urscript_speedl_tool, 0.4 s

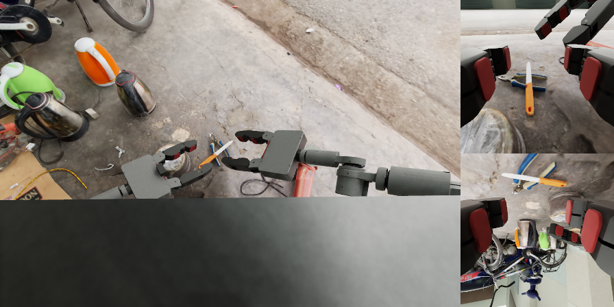R 17 825 391, -74 57 35, -43 0 -90, 106. L -117 822 357, 81 24 54, 54 4 -84, 106. Base. Camera 979, 0 91 41, 100 0 0

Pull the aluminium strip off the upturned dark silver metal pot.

speedl(in_tool([0.001, -0.001, 0.001, 0.00, 0.01, 0.01]), a=5) # right
rq_move(0) # right
speedl(in_tool([-0.001, 0.000, -0.001, 0.00, 0.00, 0.00]), a=5) # left
rq_move(1) # left
set_base([0.005, 0.010, 0.023])
